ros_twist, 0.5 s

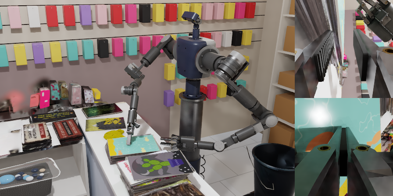R 528 203 80, 33 56 -76, 38 66 65, 0. L 322 240 69, 82 -57 -2, 2 -2 100, 24. Camera 948 1676 922, -32 -88 -34, -94 34 0

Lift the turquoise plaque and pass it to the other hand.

right_twist: {linear: {x: -0.030, y: 0.006, z: 0.001}, angular: {x: 0.00, y: 0.00, z: 0.00}}
right_gripper: {position: 0.001}
left_twist: {linear: {x: 0.015, y: 0.000, z: 0.002}, angular: {x: 0.00, y: 0.00, z: 0.00}}
left_gripper: {position: 0.026}
